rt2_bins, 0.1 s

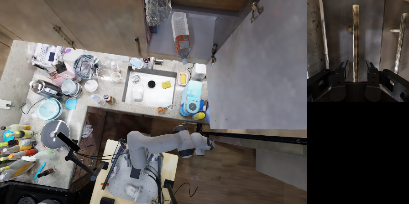R 311 -533 -83, 90 6 -44, -44 -3 -90, 33. Camera 162 -82 1532, 17 4 -99, 21 -98 0

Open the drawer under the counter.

0 128 128 128 128 128 128 255
